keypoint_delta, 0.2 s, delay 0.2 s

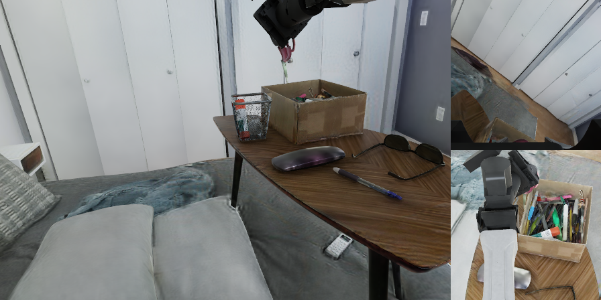R 140 48 811, -27 20 94, 71 -62 33, 46. Camera 304, -2 39 92, 100 6 0

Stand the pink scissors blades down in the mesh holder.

R468501500471495481456502491
